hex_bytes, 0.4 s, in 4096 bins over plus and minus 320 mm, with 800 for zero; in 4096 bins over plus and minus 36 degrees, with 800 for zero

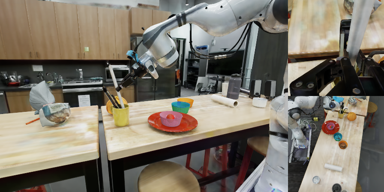R -130 130 689, -77 63 -11, -18 -5 98, 18. Camera 330, 0 24 97, 100 1 0

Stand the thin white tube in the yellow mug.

7B87FF821800800800CC5
